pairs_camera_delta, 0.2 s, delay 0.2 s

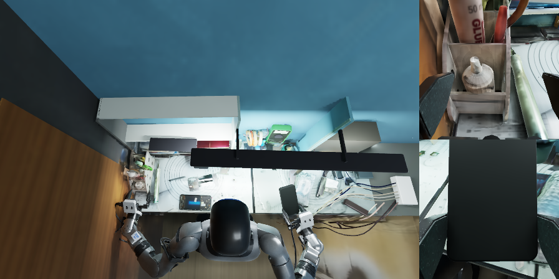R 362 306 944, -26 -63 73, 96 -25 12, 71. L -321 244 983, 7 -78 62, 100 6 -4, 80. Camera 1105, -2 -35 -94

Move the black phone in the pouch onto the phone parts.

R: position x=+31 y=+18 z=-57 rotation rx=+12.7 ry=-2.3 rz=-0.3 grip=-16 | L: position x=-17 y=-24 z=-2 rotation rx=+1.1 ry=+0.3 rz=+0.1 grip=+2
